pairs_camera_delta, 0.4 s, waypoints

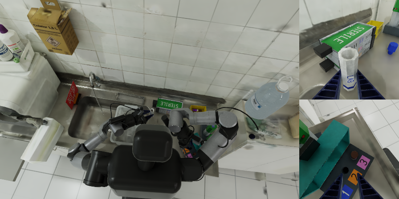R 259 300 1130, 48 68 56, -56 73 -41, 28. L 14 95 1264, 85 -28 45, 48 78 -41, 28. Camera 1239, 1 -47 -88

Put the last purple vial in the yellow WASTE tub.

R: position x=+10 y=+17 z=-7 rotation rx=-1.4 ry=+4.4 rz=+1.7 grip=+1 | L: position x=+0 y=+0 z=+0 rotation rx=+0.1 ry=+0.1 rz=+0.0 grip=-14
